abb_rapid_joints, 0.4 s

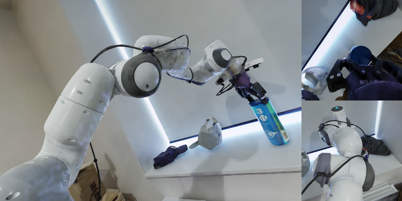R joints -27 51 27 -63 -29 119 -142, 792 -172 200, 17 -13 -98, -61 -79 0, 77. Camera 35 -463 410, 60 80 3, 72 -52 -45
MoveAbsJ [-27.4,51.1,27.3,-63.4,-29.3,119.3,-142.4], vmax, fine, tool0;
g_MoveTo 77.5;

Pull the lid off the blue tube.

MoveAbsJ [-28.2,50.9,27.7,-65.0,-29.0,120.8,-142.4], vmax, fine, tool0;
g_MoveTo 37.6;
